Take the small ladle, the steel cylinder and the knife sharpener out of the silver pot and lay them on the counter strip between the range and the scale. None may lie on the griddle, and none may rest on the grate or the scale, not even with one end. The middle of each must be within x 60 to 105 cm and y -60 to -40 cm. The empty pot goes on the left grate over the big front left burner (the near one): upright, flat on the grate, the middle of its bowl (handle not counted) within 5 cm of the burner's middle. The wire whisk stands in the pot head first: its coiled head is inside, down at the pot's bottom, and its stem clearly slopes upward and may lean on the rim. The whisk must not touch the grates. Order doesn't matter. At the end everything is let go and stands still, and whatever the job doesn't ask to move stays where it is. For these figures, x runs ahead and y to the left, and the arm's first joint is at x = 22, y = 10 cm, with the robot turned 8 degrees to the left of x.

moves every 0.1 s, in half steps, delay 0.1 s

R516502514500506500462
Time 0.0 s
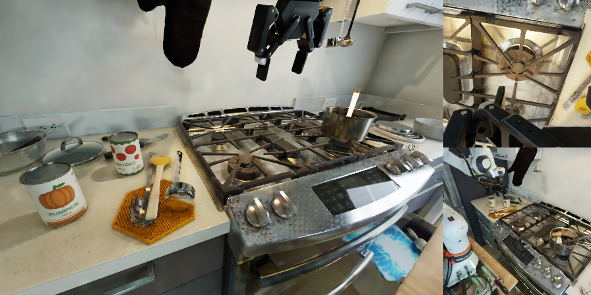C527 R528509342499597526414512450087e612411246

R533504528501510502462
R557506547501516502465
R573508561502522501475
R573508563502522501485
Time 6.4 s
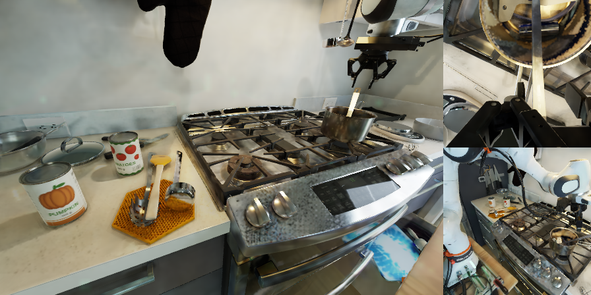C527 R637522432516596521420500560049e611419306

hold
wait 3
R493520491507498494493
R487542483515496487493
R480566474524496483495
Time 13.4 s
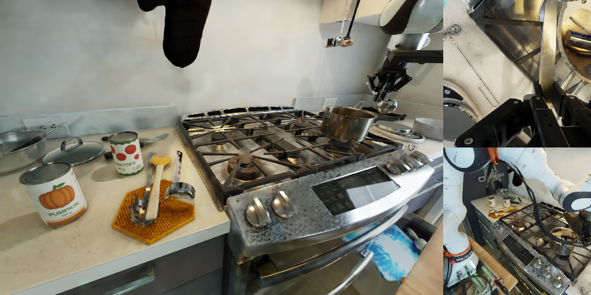C527 R657533429509599514404504529016e621425313

R565552534488464501490
R564558542488464503490
R561566547487464504490
R555562547488466503490
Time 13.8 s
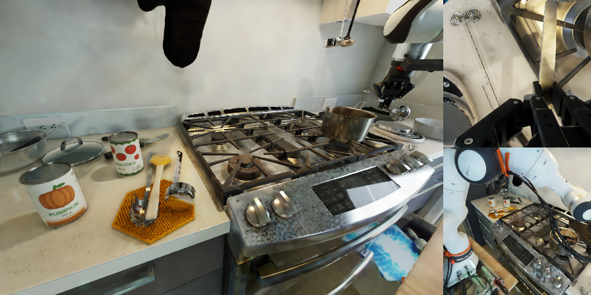C527 R667541431506600508401505510016e627432320

R549570555488466503490
R545574558488466501490
R539574558488468501490
R532556549491476498490
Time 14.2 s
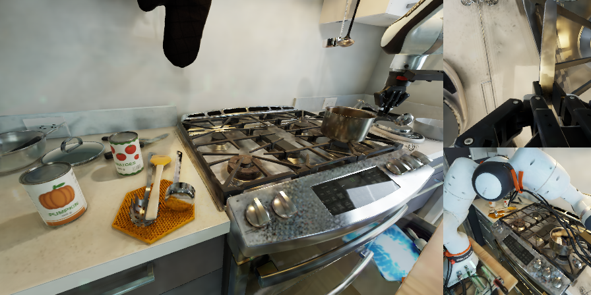C527 R673550436502600502400502493016e633443328

R531550545493478498490
R532540539495480495490
R531536535495482495490
R529532531494484493490
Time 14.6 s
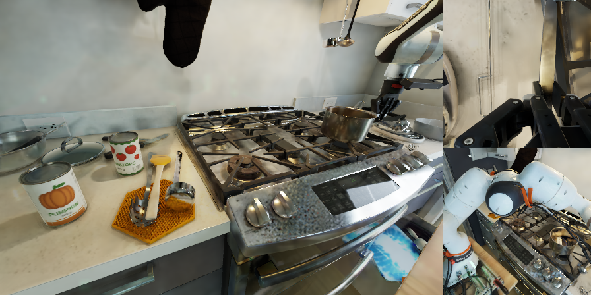C527 R675558441499600499402499482016e636454334

R526530528494486493490
R525526524496488493490
R523524523496490493490
R522522521496492493490
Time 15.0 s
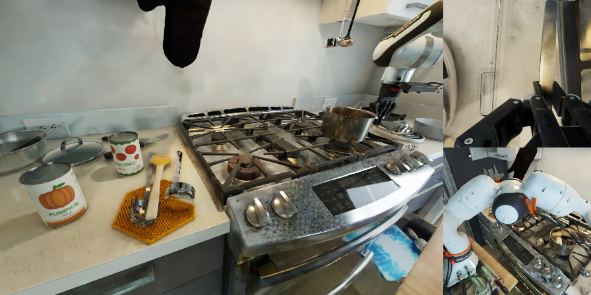C527 R677561443499600497403498476016e638461337

R520520519496492493490
R519518517498492492490
R516514514498494492490
R513510511498496492490
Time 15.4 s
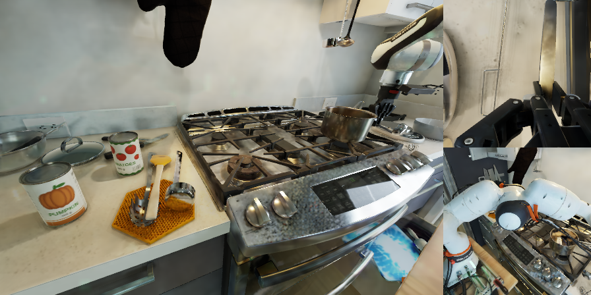C527 R679564445499600495404497472015e639468339

R513506509498496492490
R510504507498496492490
R510502506498498492490
R509504504498498492490
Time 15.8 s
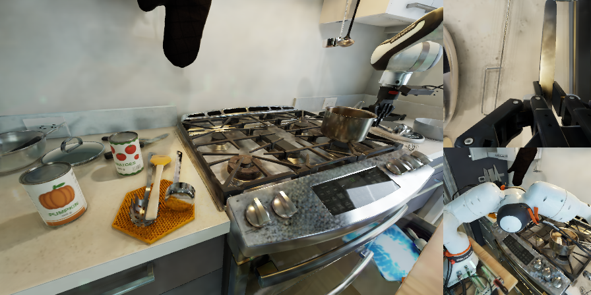C527 R679565446499600495404497471015e639470339

R507504504498500492490
R505504503
hold
hold
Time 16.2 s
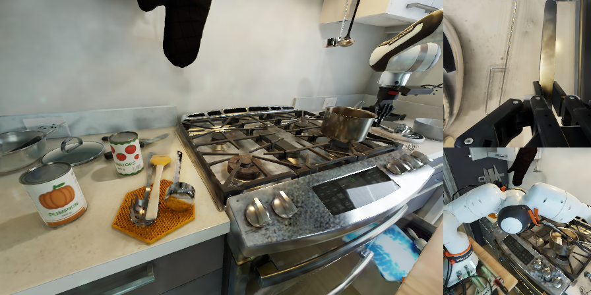C527 R680565446502600495405500470015e639471340

hold
hold
hold
hold
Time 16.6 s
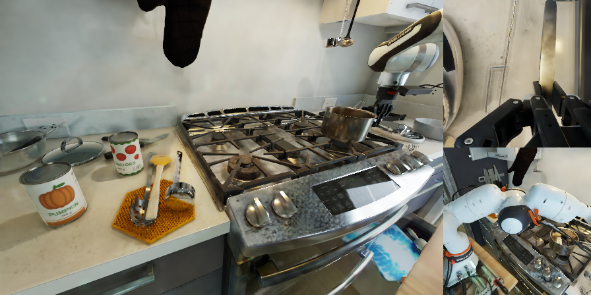C527 R680565446502600494404500471015e638472340

hold
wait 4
R498520501
R498538501
R501544502
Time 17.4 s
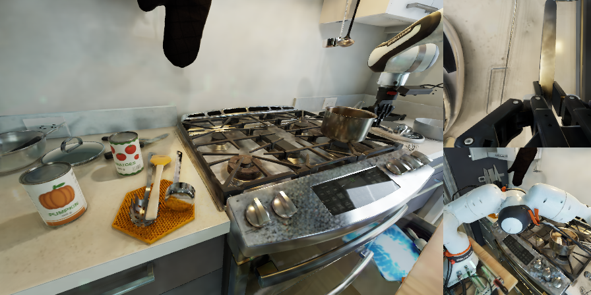C527 R680565446503600494404501471015e638472340

R501548504
R503544510
R504538513506500498490
R505532517506500498490
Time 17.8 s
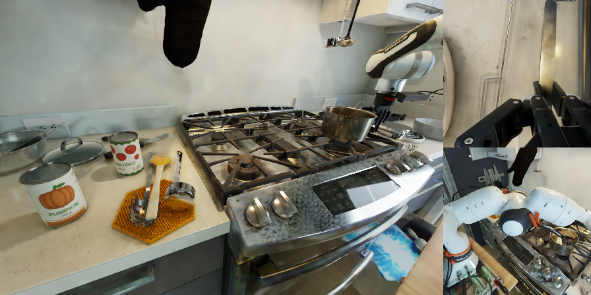C527 R680571444502600492404499471015e638475341

R507528517506500498490
R507524517506500498490
R507524517508500498490
R507524517508500498490
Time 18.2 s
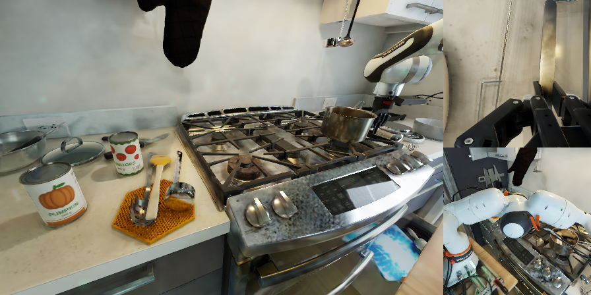C527 R679575444502600492404499471015e639477341

R506522515506500498490
R506518513506500498514
R506512513506500498514
R506508513506500498514
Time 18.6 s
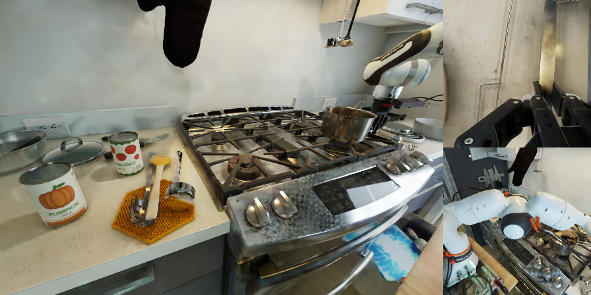C527 R680578445502600492404499471019e639479341

R504506513506500498507
R504506513
R504506513
R503506510
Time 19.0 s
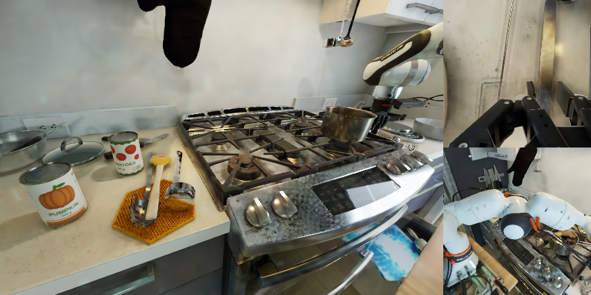C527 R680578445502600493404500471030e639479341

R502506506
R501504504
hold
hold
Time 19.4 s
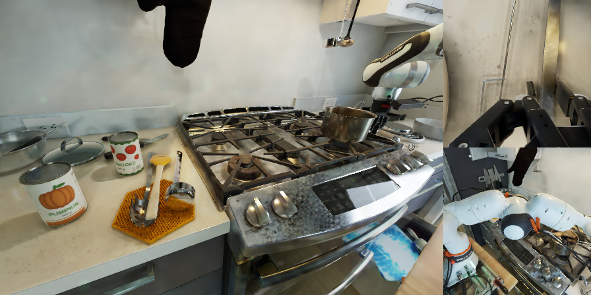C527 R680579446503600495404501471030e639479341

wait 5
R499476498
R499450498
R487414485501494504506
R474382466502486506506
R454364438503476512500
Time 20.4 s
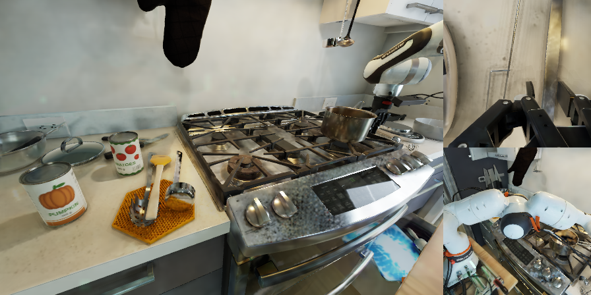C527 R681575448503600497404502471031e639478341

R435358414506468515500
R442396417504474513500
R431404401504472515500
R423408395505468517500
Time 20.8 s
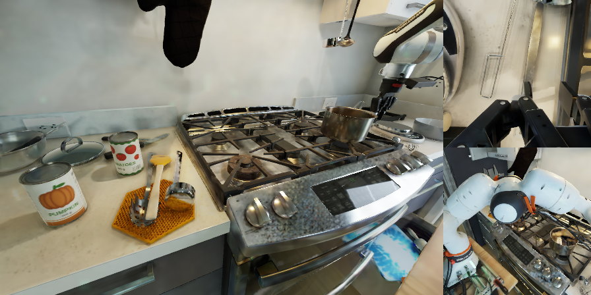C527 R677555444501600501408501460035e638457334

R407402389510462520500
R424422405509470516500
R416418401508468514500
R412436408510468514500
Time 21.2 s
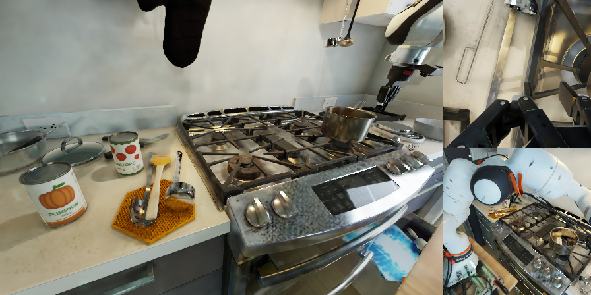C527 R668543436494600504415497447035e636440325

R401446413510466514500
R398454416512468513500
R422468430509476510500
R420482437509478510500
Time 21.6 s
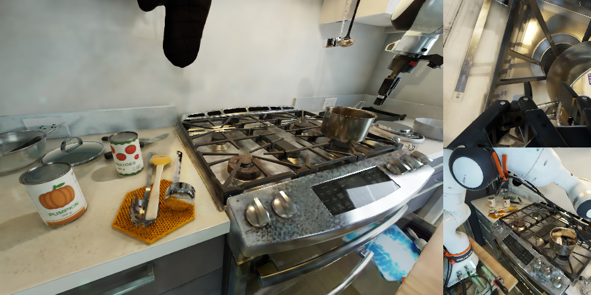C527 R656536428488599507424495435035e632430316

R416494443509476510500
R409502449510474512500
R423502455508480508500
R432502459508482508500
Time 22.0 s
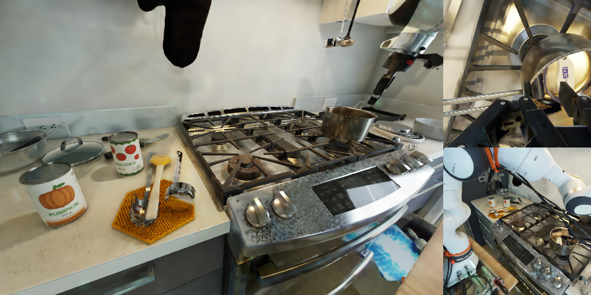C527 R645535424483598508431494428035e629425311

R441500460508484506500
R448500463506486507500
R453498465506488507500
R460498468505488505500
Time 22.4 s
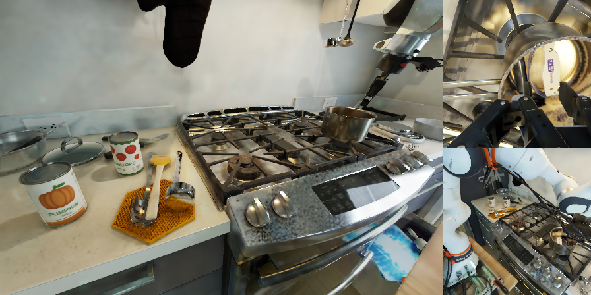C527 R637537422480598509436494423035e627423309

R465496470505490505500
R469496471505492505500
R472496473505492505500
R472496475505492505500
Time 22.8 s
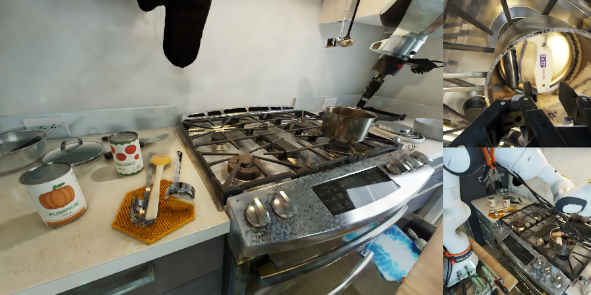C527 R633537421479597510439494421035e626422309

R472496475505492505500
R478494475505494503500
R483492478505496503500
R490492478
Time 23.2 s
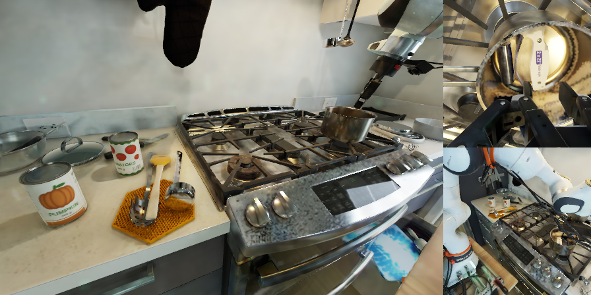C527 R631538420478597510441495420035e625422308

R490492478
R492492477
R490492478
R492492479
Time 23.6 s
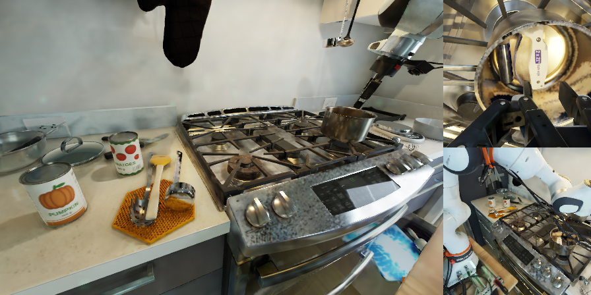C527 R630538419477597511441495419035e625422307

R496494485
R498496492
hold
hold
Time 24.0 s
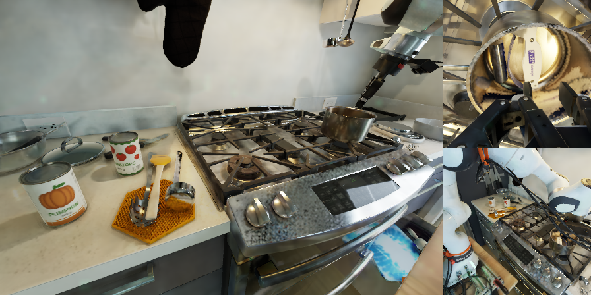C527 R630537417477597512442496419035e624420305

R499502504
R499502504
R499502504
R499502504
R499502504
R499502504
R499502504
R499502504
R498524509
R498546515
R492572517
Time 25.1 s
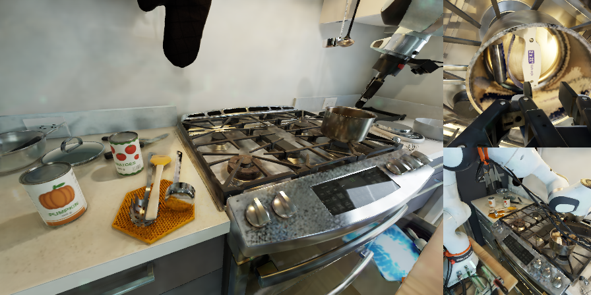C527 R629537417477597512442496419035e624420305

R486592518
R486588516
R483592515
R483592515
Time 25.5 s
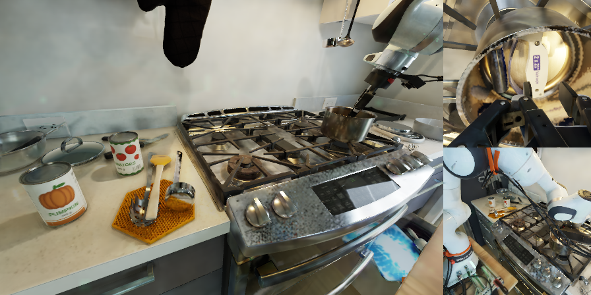C527 R627549419475596512441495419035e627424311

R491572513498496494500
R494562510498496494500
R499554511498498492500
R501544510498498492500
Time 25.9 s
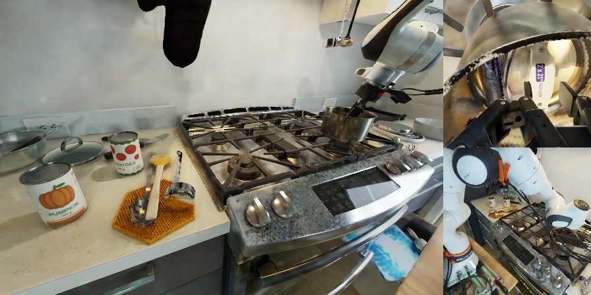C527 R624559420474596512441494419035e629429316

R501542510498498492500
R503528510496498495500
R507518509496498495500
R510510507498500494500
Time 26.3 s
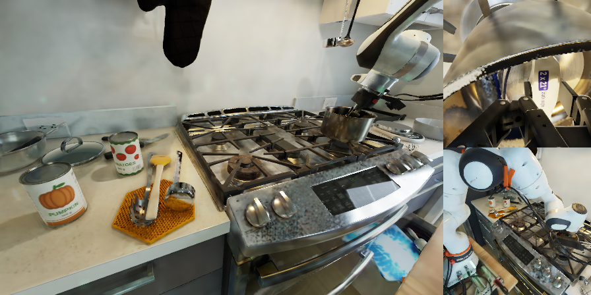C527 R623564420474596512442494419035e630431319

R510506506498500492500
R509506504498498492500
R509506504498498492500
R505506505496500495464
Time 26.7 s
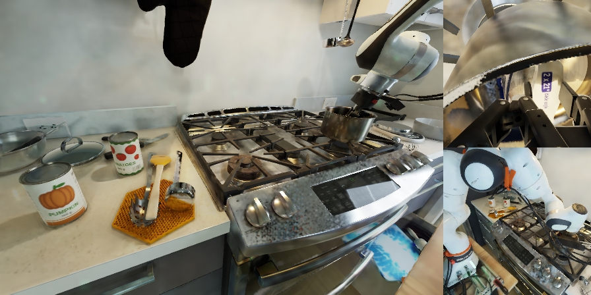C527 R623565421475596512442495418035e630432319

R503504503497500497464
R501504502498500499467
R501502498498500501477
R501502496498500501480
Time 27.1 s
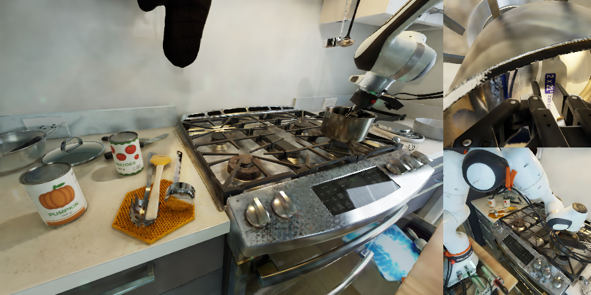C527 R624565422477597512442496418020e630432320

R501502496498500501480
R501502496498500501480
R501502496
R501502496
R501502496
R501502496
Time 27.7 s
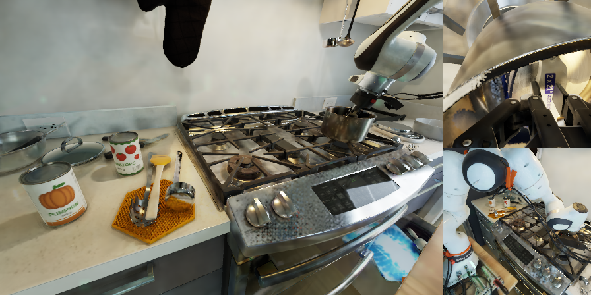C527 R624565422477597511442496419020e630432320

R501482496
R499464496
R499430498
R502398499
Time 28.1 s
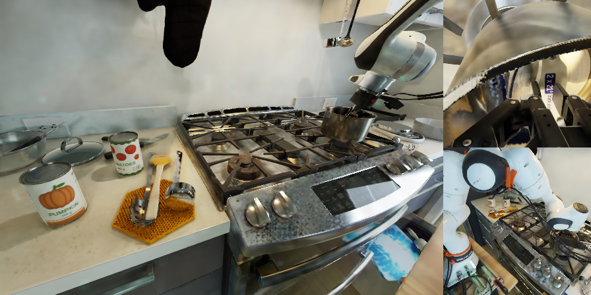C527 R624565421476597510442494418020e629432320

R502368499
R499350496
R496344493
R492344492
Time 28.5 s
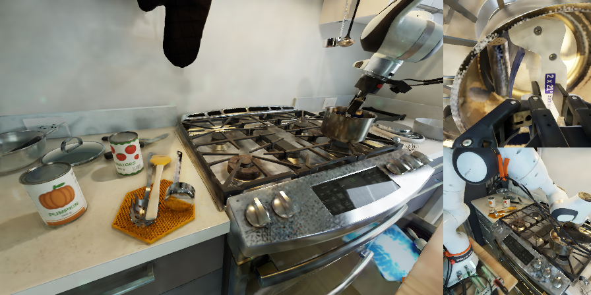C527 R625550422478597509443495418019e627427315

R489386491
R486426494504502505490
R486462494504502507490
R484482496504502507490
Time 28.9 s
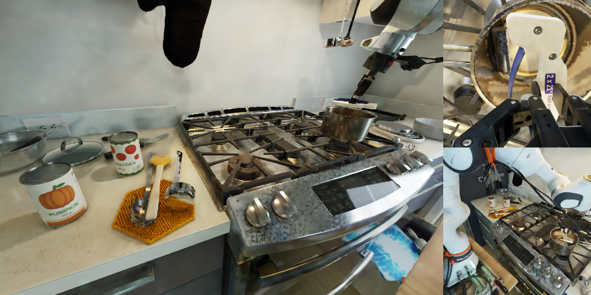C527 R626535422479597509443496418019e623422308

R484486496504502507490
R485486498504502507490
R487486497504500505490
R493488496
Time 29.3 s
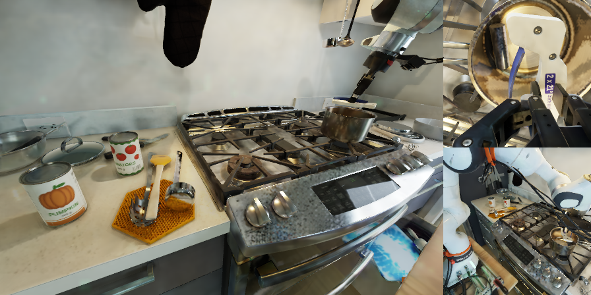C527 R624535422477597510442494419019e623422308

R496492495
R500494494
R501498496
hold
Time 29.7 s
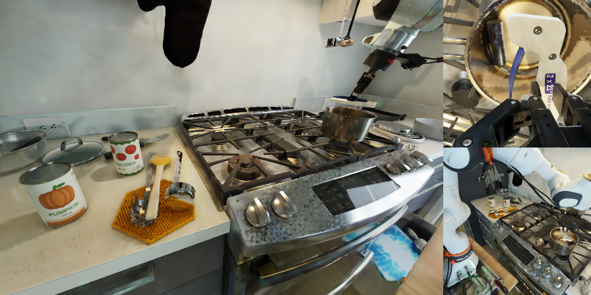C527 R624533421476597511442495419019e623421307

hold
R501502504
R502502506
R502502506
R502502506
R502502506
R501502504
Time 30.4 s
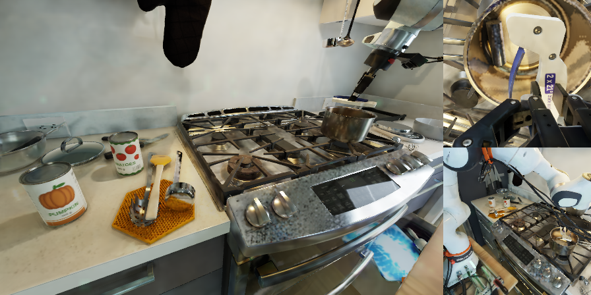C527 R624533421476597511442495418019e623420306

R501502504
hold
R523502502500496500490
R546502502500492500490
R575502500500486500490
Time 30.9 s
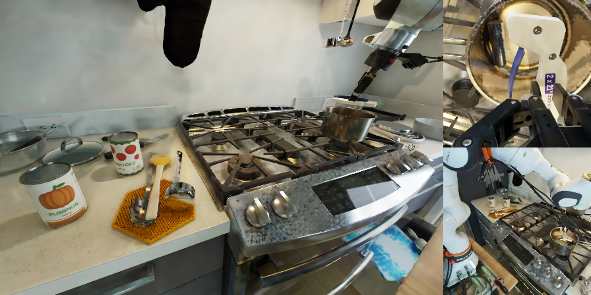C527 R625533421477597511443496418019e623421306

R594502501500484500490
R594502503498482501490
R594502503496480501490
R594502503496480499490
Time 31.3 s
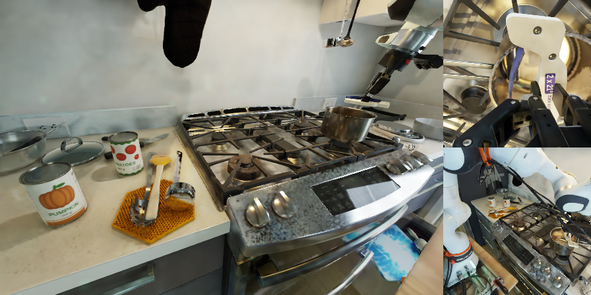C527 R638533420477597512448498414019e626421307

R597502504496478499490
R571502503495484497490
R575504502493482498490
R579504501493482498490
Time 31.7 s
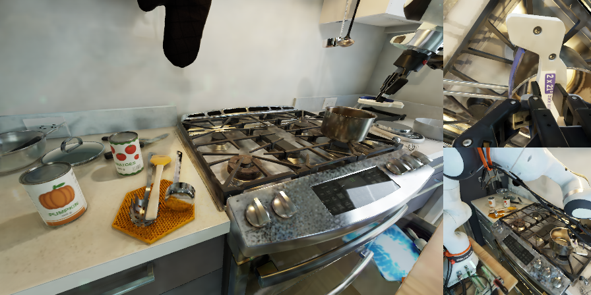C527 R650533421476596511455499411019e631424308

R594504501493478498490
R575504502495484497490
R581504500495484497490
R583506500493482498490
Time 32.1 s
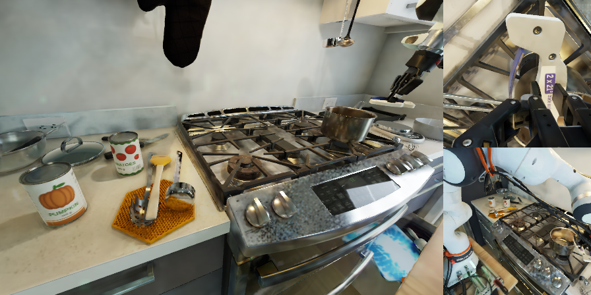C527 R661533420476597510462500407019e636427310

R595504498493478498490
R577504499493484498490
R581506500493484498490
R585506499493482498490
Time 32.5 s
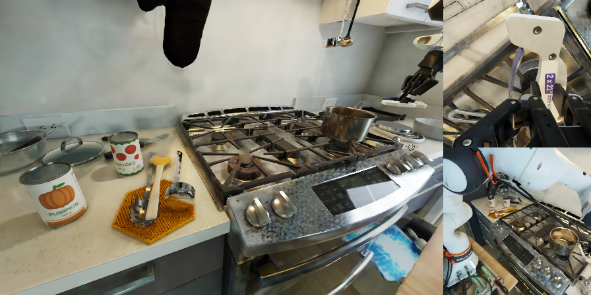C527 R672533420476597508469500405019e640430312

R597506498493480498490
R577506499495484497490
R583510500495484497490
R587514499493482498490
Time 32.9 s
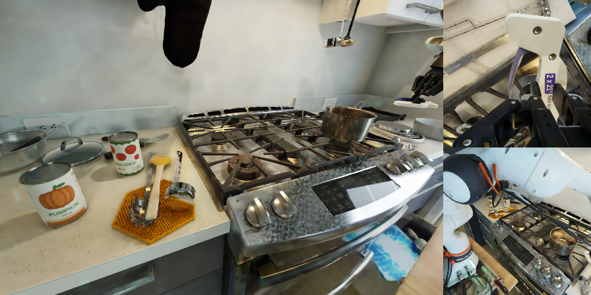C527 R684533420476597507477501403019e645435314

R597516498493480498490
R579514499493484498490
R581524498493482498490
R584530497493480498490
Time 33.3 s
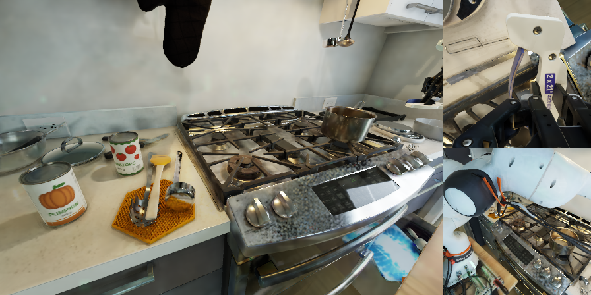C527 R693534420476597505484501401019e650440316

R595536498493478498490
R576530498493484498490
R572546499495484497490
R568560498495482497490
